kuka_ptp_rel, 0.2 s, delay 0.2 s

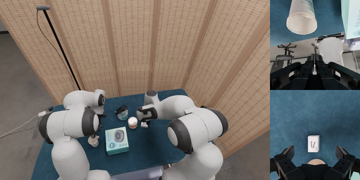R joints 8 3 7 -143 -1 147 72, 454 -131 120, 0 0 -100, -98 20 0, 85. L joints 2 15 -3 -124 10 83 -35, 318 288 170, -82 17 -55, -24 -97 5, 2. Camera -123 10 1106, 68 -4 -73, -6 -100 -1

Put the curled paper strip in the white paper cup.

R: PTP_REL {A1 0.30, A2 0.34, A3 0.17, A4 0.15, A5 -0.12, A6 0.20, A7 0.57}
L: PTP_REL {A1 0.38, A2 0.89, A3 0.61, A4 0.82, A5 0.01, A6 -0.91, A7 0.18}
L: GRIP(0.2)
